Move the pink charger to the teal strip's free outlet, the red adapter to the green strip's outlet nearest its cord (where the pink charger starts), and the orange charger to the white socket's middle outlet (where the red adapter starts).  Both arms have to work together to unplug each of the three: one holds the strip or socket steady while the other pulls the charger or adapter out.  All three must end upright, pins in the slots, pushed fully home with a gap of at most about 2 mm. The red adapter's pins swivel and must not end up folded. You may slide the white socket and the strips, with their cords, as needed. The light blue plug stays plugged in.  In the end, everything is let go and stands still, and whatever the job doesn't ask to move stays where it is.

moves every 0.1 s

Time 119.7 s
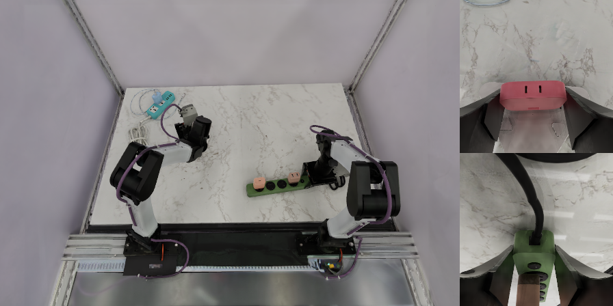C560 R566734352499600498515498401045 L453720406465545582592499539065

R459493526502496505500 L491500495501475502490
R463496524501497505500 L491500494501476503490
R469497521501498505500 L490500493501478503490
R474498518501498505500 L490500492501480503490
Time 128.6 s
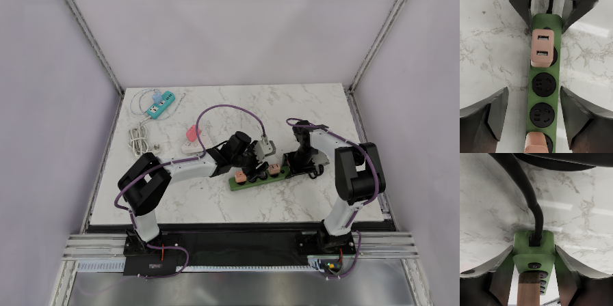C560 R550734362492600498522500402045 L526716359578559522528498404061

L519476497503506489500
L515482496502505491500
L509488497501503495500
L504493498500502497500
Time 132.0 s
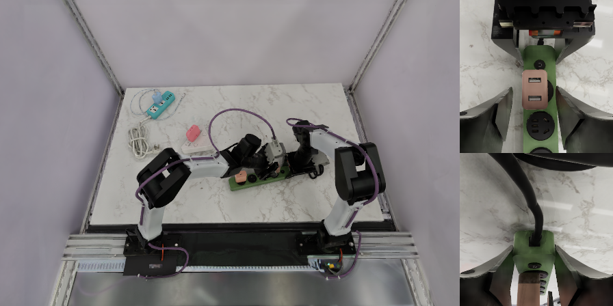C560 R550734362492600498522500402045 L538721360584551517521498402050

L505504501
L503503501
hold
hold
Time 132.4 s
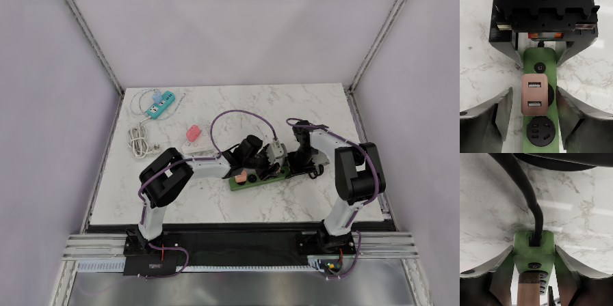C560 R550734362492600498522500402045 L539722361584551518521499402050

hold
hold
hold
hold
L499500499499500500460
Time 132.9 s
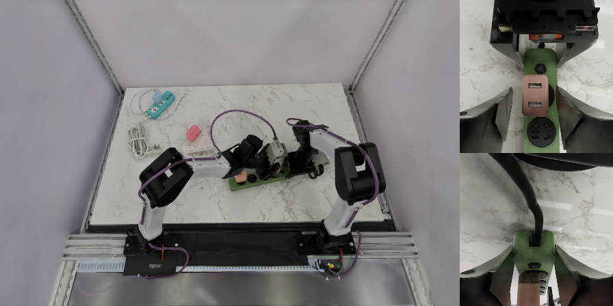C560 R550734362492600498522500402045 L540722361584551518522499402045

L499500500499500500460
L499500499499500500460
L499500501500499500473
L499500501500499501473
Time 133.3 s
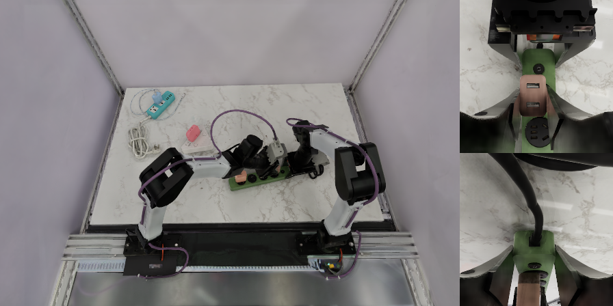C560 R549734362492600498522500402045 L540722360584551517521498402028

L499500501500499501473
hold
hold
hold
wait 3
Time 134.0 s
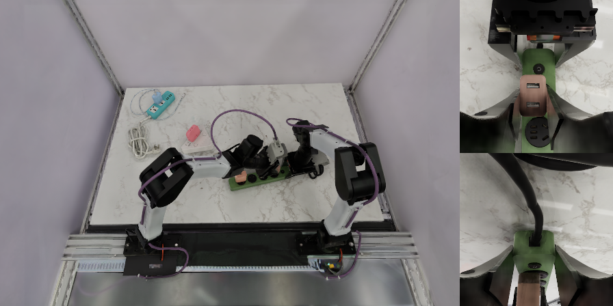C560 R549734362492600498522500402045 L540722360584551518521498402028

hold
R501501499
R501501499
R501501499
R501501498
R501501499
R501501499
R505504498499500498490
R509506498499501496490
R513509497498501494490 L500488501501500499490
R517511496498502492490 L501476502502500498490
R517511496498502492490 L502468502502500497490
R517511496498502492490 L503461502502501496490
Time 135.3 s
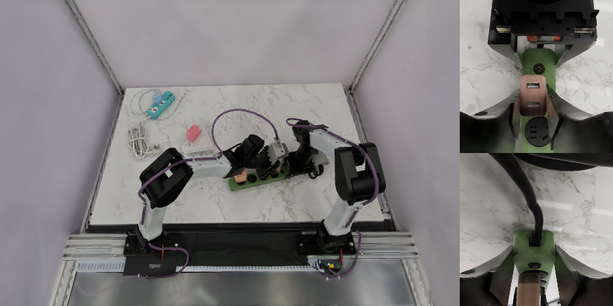C560 R549734362492600498522500402045 L540722360583553518522498403027

R517511496498501492490 L504459501503502495490
R517511496498501492490 L504458501503502494490
R518511496498502492490 L505458501504502493490
R519511496498502491490 L505458501504502492490
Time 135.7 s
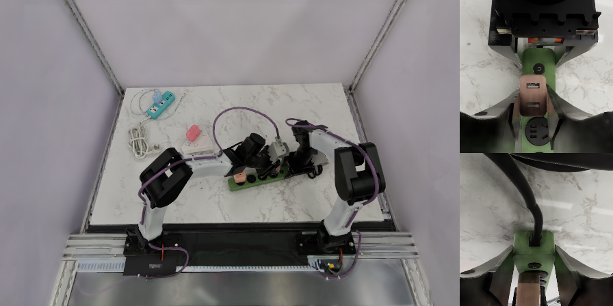C560 R549734362491600498522500403045 L539722360581556517523497403028

R519511496498502491490 L502455499504502493490
R520511496498502491490 L498453498503502494490
R516509497498502493490 L498453498503502494490
R515507498498502494490 L500453498503502493490
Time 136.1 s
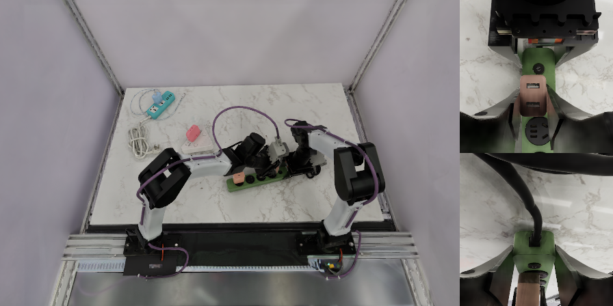C560 R547734361489599497524500403045 L538721359579559517524496403028

R500500500500500500490 L500500500500500500490
R500500500500500500490 L500500500500500500490
hold
R502500500 L501498500
R514503501500502495490 L501498500
R525506502500504491490 L501498500
R529509501499504489490 L501490501
R532512499498504487490 L502483501501501498490
